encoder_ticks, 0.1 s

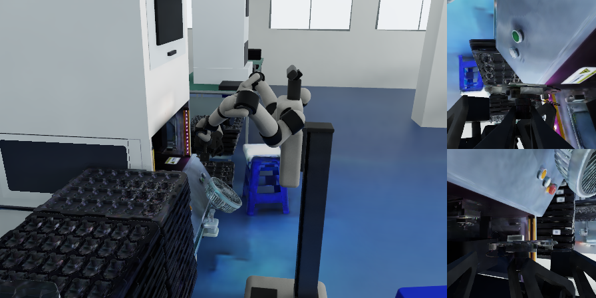R joints 43 147 60 -139 -76 10 5, 397 12 100, 35 79 -51, -92 40 0, 88. L joints 35 150 66 -133 -80 -15 17, 402 23 109, 21 -56 -80, 97 20 11, 13. Camera 66 1790 782, 13 -93 -34, -99 -13 0
2539,3717,2726,470,1185,2156,2106,88,2451,3752,2799,532,1137,1876,2243,13

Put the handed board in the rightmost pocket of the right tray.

2548,3730,2732,478,1188,2160,2099,90,2451,3752,2799,532,1137,1876,2243,0
